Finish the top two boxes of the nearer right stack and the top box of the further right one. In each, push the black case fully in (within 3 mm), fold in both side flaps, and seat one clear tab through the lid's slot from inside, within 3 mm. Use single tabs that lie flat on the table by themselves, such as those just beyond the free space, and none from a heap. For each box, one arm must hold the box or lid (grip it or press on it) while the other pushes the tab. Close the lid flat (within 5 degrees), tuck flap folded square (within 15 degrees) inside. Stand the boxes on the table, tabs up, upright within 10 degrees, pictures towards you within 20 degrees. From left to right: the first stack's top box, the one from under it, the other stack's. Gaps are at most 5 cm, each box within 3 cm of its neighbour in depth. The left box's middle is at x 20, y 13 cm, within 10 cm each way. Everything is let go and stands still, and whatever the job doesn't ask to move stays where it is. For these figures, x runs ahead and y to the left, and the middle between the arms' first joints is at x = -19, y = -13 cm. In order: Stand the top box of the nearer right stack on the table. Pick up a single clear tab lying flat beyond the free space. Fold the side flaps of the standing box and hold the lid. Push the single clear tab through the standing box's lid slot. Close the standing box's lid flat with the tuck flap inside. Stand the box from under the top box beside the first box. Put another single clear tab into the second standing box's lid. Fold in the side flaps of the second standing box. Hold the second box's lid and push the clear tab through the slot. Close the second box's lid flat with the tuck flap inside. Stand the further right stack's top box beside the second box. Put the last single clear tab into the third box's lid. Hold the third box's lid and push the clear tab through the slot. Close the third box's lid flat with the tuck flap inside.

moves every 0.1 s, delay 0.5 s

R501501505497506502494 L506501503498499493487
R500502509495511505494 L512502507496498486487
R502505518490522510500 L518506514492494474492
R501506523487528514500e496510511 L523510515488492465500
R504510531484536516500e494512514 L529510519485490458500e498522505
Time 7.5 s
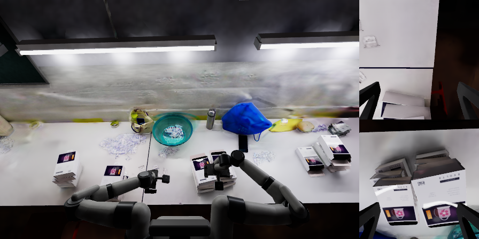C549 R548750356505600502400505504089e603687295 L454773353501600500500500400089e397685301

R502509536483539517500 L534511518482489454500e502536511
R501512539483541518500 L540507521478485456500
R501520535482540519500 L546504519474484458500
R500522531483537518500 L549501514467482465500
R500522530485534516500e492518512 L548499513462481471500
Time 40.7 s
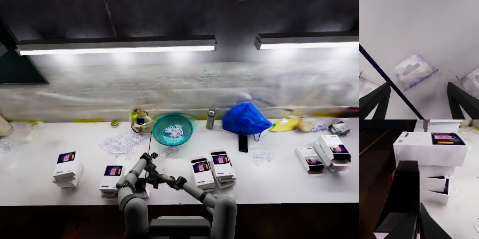C549 R432781363402520497497501600002e552751313 L434822402504600506573501432065e426723329

R500503499 L491498501500522504500
R501503499 L494499501500517502500
R501504499 L495500500500516502500
R501503498 L494500499500520503500
R501503499 L496499500501526503500
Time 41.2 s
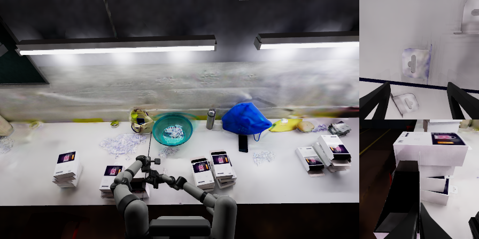C549 R432781363402520497497501600002e552751313 L431821404499600503502503400065e424716330

R501503499 L497499500502537504500
R501503499 L500499501503546505500
R501503498 L508499499503550504500
R501503498 L514499498504551503500
R501503499 L516498497505548502500
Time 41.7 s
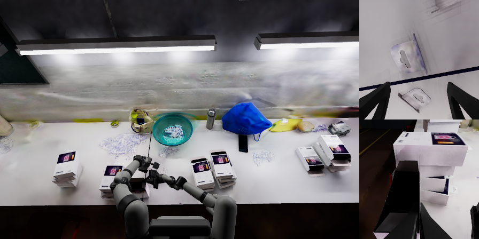C549 R432781363402520497497501600002e552751313 L429821404496600504466503406065e424715331

R501504499 L515498495504544501500
R501503499 L513499495502533500500
R501503498 L508498497502522501500
R501503499 L507498499501511500500
R501503499 L504498500500504499500
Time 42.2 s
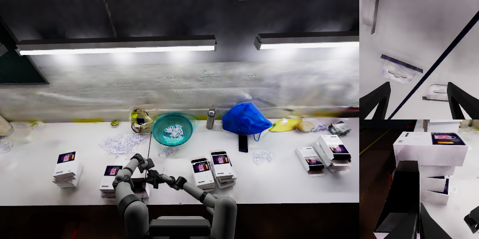C549 R432781363402520497497501600002e552751313 L432821402496599516406501466065e427713333

R501503499
R501504499 L498499500
R501503499 L498499500
R501503499 L498499500
R501503498
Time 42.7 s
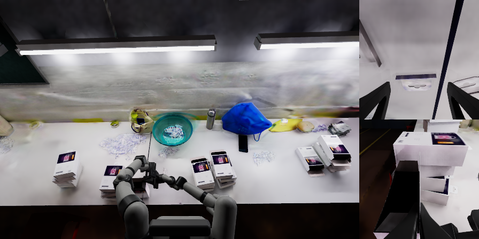C549 R432781363402520497497501600002e552751313 L436821400501598519400501501065e428712333

R501503499
R501503499
R501503499
R501503499
R501503499 L502506497500496500514
R501503499 L505512495500492500514
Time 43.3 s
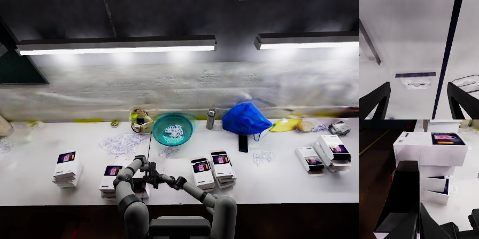C549 R432781363402520497497501600002e552751313 L436821401501598519400501501065e428713333

R501503499 L506512497500494500509
R501503499 L505511497
R501503498 L502506500
R501504499 L503503501
R501503499 L503502502
R501503499 L502502501
R501504499 L502502500
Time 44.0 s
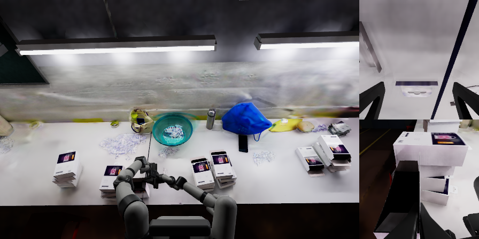C549 R432781363402520497497501600002e552751313 L436824399500598518400501494078e428714332

R501503499 L503502500
R501503499 L502501501
R501503499 L502501500
R501503499
R501503499
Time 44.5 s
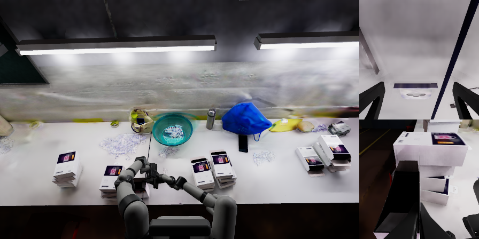C549 R432781363402520497497501600002e552751313 L436825400499598519400501494078e428715333

R501503499
R501503499
R501503498 L500500499500500500462
R501503499 L500501497500500500462
R501503499 L501501497500500500474
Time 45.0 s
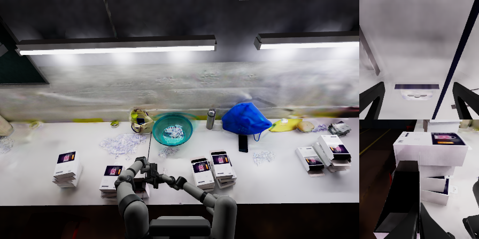C549 R432781363402520497497501600002e552751313 L436825400500598519400501494078e428715333

R501503499 L498501498500499500491
R501503499 L496501499500499501491
R501503499 L497501499500500501491
R501503499 L497500499
R501503498 L497501498
R501503499 L497501499
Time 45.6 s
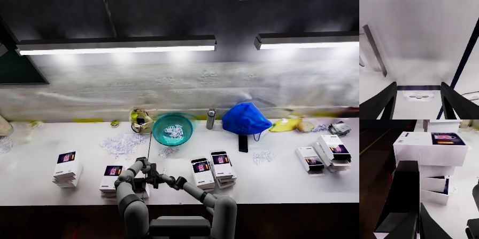C549 R432781363402520497497501600002e552751313 L438825399501598520400502494050e428715332

R501503499 L498501499
R501503499
R501503499 L495489500
R501503499 L491479500
R501504499 L476460504
R501504499 L465447509500499500490
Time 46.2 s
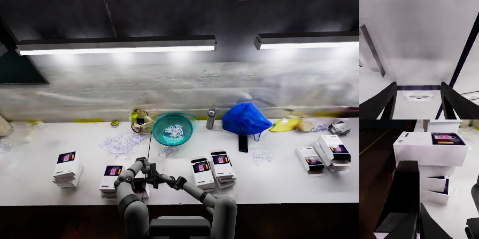C549 R432781363402520497497501600002e552751313 L438825399500598520400502494050e427713332

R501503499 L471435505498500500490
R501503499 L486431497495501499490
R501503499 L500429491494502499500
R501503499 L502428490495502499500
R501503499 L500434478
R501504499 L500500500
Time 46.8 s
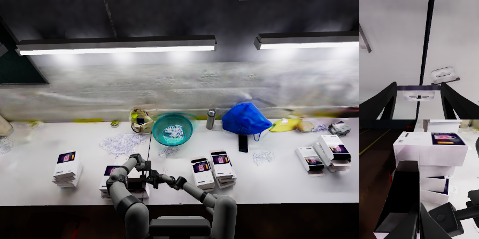C549 R432781363402520497497501600002e552751313 L426808399499599517400500493038e420702329

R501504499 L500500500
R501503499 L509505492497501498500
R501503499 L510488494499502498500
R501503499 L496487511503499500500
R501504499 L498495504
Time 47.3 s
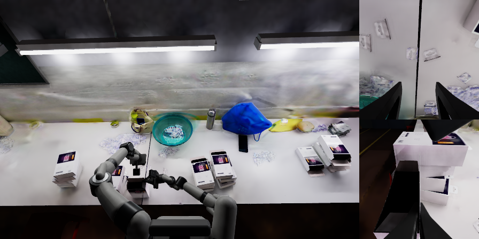C549 R432781363402520497497501600002e552751313 L425781394500599512400500495039e414684323

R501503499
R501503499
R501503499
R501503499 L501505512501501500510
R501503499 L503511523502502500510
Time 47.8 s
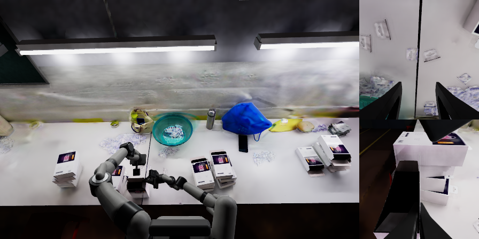C549 R432781363402520497497501600002e552751313 L427782392501600509400502495039e414685323

R501503499 L509528535505504500506
R501504499 L515543540506505500500
R501503499 L517559529512504499500
R501503499 L520567516518503498500
R501504499 L513557502515503499500
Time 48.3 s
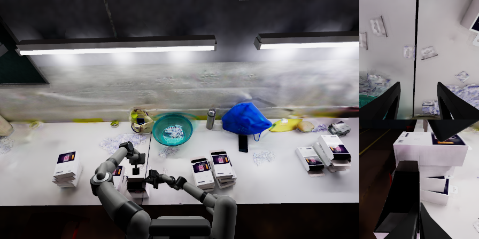C549 R432781363402520497497501600002e552751313 L425783397500599512400500495047e416689326

R501503499 L502543498511501500500
R501503499 L501517502506500500500
R501503499 L504503503
R501503499 L503497504
R501504499 L502497503
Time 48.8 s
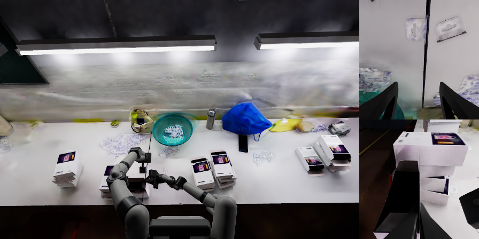C549 R432781363402520497497501600002e552751313 L432809410501594533400500502047e423704332

R501504499 L502497503
R501503499 L502498502
R501504499 L502498502
R501504499
R501503499
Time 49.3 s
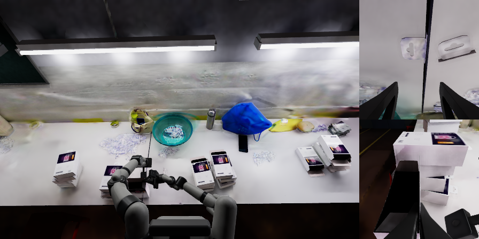C549 R432781363402520497497501600002e552751313 L431814410500593538400500502047e422709330

R501503499
R501503499
R501503499 L505514493499501499507
R501503499 L508527486498501498507
R501503499 L506530488
R501504499 L500527491
R501503499 L498515499
R501503499 L501507502
R501503499 L501505501
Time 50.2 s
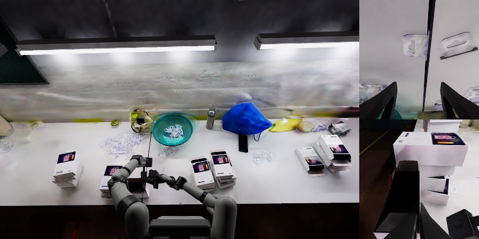C549 R432781363402520497497501600002e552751313 L433816410502592538400501503053e423710331

R501503499 L498504500
R501503499 L497504498
R501503499 L497502499
R501503499 L498501500
R501503499 L498501500
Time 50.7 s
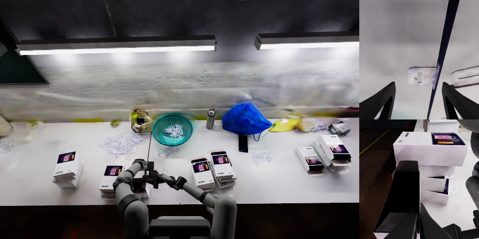C549 R432781363402520497497501600002e552751313 L434824408503593537400502503054e427716331

R501504499 L498501500
R501503499 L498501499
R501503499
R501503499
R501503499
R501503499
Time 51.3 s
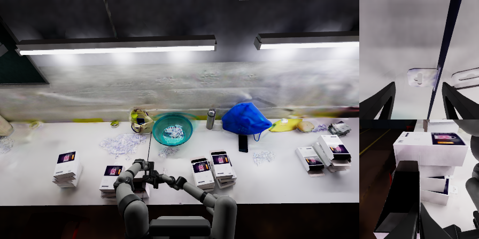C549 R432781363402520497497501600002e552751313 L433824408502593537400502503054e427715331

R501503499
R501503499
R501504499
R501503499
R501503499 L501492500
R501503499 L500484501
R501503499 L498478502
R501503499 L494475504
R501503499 L494486501
R501503499 L496496498
R501503499 L498501497
R501504499 L498501496
R501503499 L498501497
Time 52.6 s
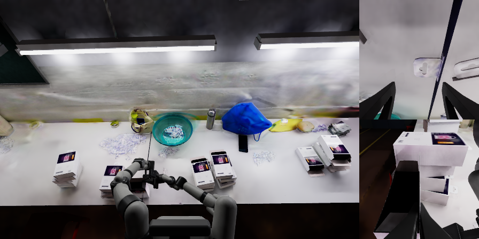C549 R432781363402520497497501600002e552751313 L435818409504593538400503503054e424713330

R501503499 L498501497
R501503499 L498500498
R501503499
R501503499
R501503499
R501503499
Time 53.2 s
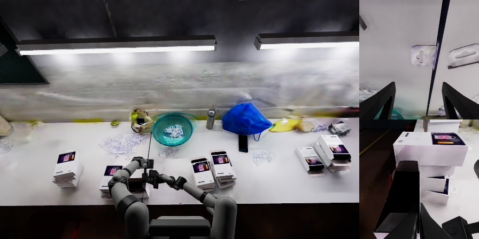C549 R432781363402520497497501600002e552751313 L434816409503593537400502503054e422710330

R501503499
R501503499
R501503499
R501503499 L499507497500500500495
R501503499 L497514495500500500495
R501503499 L498519496
R501503499 L498519499
R501504499 L505512503
R501503499 L506506504
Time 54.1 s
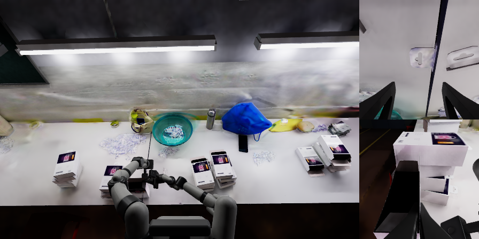C549 R432781363402520497497501600002e552751313 L434817408503593537400502503052e423711330

R501503499 L503503505
R501504499 L500502504
R501503499 L501501503
R501503499 L502500503
R501503499 L502499504
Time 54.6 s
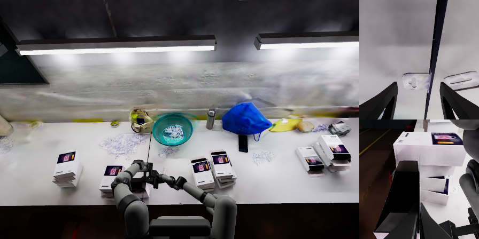C549 R432781363402520497497501600002e552751313 L432824406502594535400501502049e425715330

R501503499 L501499504
R501503499 L501500502
R501503499
R501503499
R501503499
